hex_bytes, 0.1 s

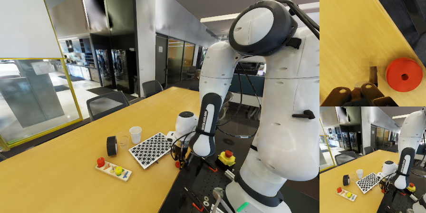R 131 594 451, 0 100 0, 33 0 -94, 54. Camera 609, 1 43 90, 100 -3 0

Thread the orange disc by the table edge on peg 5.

8008008008008008005B7
